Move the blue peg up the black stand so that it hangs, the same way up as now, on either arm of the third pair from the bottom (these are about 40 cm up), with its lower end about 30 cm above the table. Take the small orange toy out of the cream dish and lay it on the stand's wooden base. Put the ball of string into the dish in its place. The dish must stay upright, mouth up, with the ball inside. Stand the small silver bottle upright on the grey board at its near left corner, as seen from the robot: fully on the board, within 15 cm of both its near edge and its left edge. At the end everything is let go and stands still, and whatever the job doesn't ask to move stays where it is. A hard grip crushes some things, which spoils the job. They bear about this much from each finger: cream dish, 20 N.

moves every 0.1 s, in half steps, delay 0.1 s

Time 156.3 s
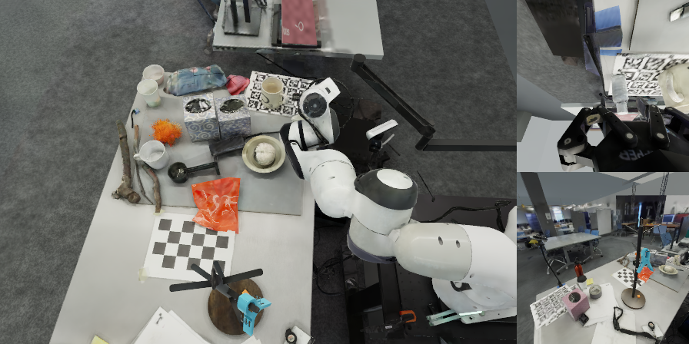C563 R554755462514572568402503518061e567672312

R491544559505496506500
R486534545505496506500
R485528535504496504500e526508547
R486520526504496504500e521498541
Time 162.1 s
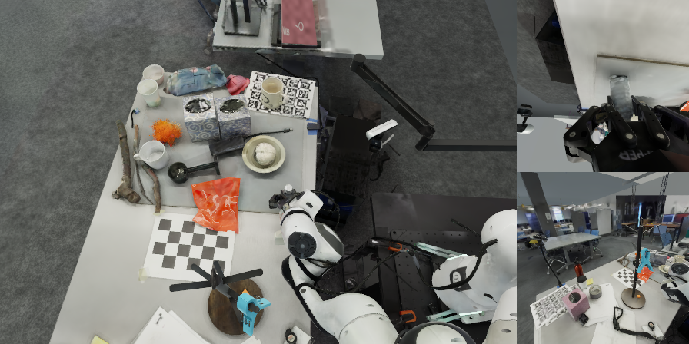C563 R527763365500571571400504496038e578662237

R478496514500506508490
R478496514500506508490
R478496514500506508490
R478496514500506508490
R479496513500506508490
R484494509500504506490
R491494505
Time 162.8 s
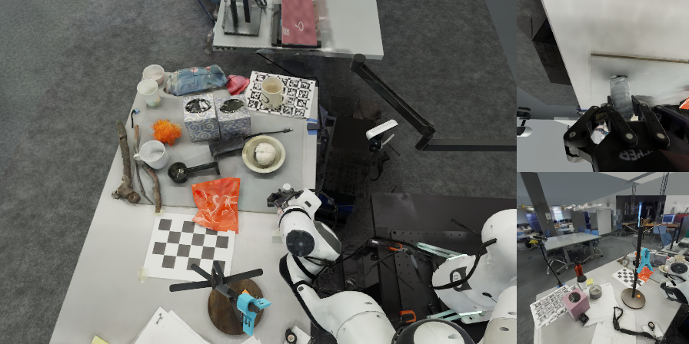C563 R525763367499571570400501498038e577662238

R497494503
R501496499
R503496497
R504496496
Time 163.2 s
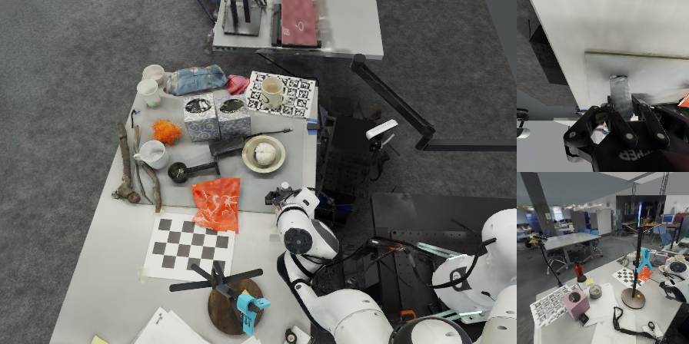C563 R524762368499571570400500499038e576663239

R504496496
R504496496
R504498496
R506498497
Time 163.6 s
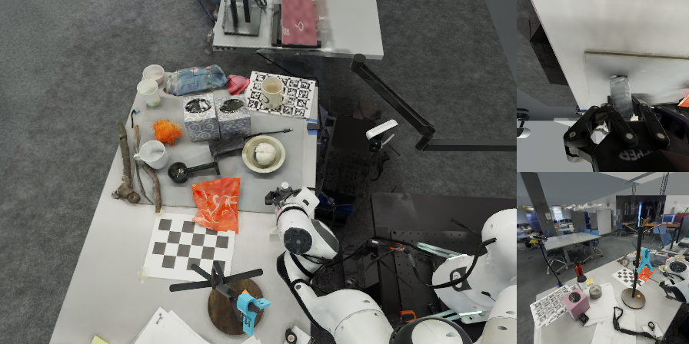C563 R524762367499571570400500499038e577663238

R506498500
R506498500
R503498500
hold
